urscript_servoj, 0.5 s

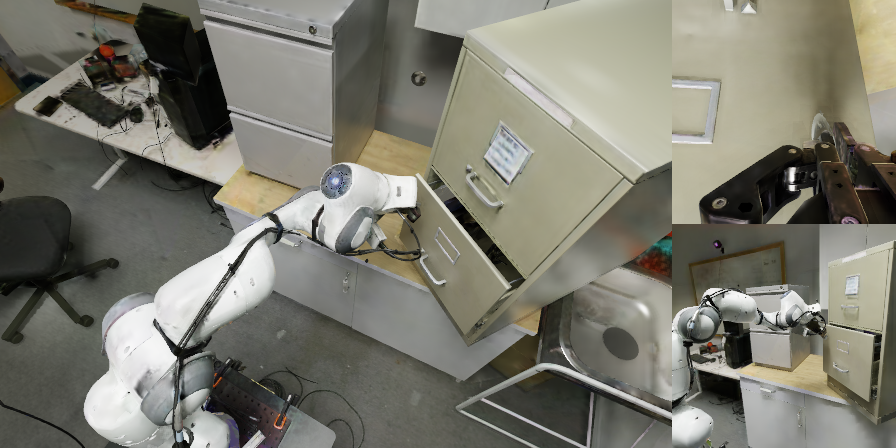R joints 9 4 -27 -103 -12 150 19, 704 -243 361, 63 -33 -70, 48 88 2, 0. Camera 97 -348 1117, 50 28 -82, 49 -87 0
servoj([0.1540, 0.0614, -0.4770, -1.8004, -0.2103, 2.6223, 0.3329])
rq_move(255)

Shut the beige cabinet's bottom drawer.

servoj([0.1019, 0.2142, -0.4786, -1.6544, -0.1120, 2.6622, 0.2590])
